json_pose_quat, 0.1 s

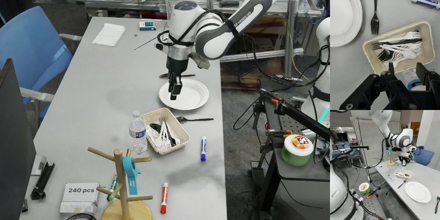R 606 102 211, 10 5 -99, -20 98 3, 44. Camera 579 1131 1071, 4 -74 -68, -100 -6 0
{"arm": {"position": [0.606, 0.102, 0.211], "rotation": [0.052, -0.100, 0.993, 0.021], "gripper": 0.044}}

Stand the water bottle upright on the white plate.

{"arm": {"position": [0.639, 0.127, 0.232], "rotation": [0.048, -0.100, 0.994, 0.003], "gripper": 0.049}}
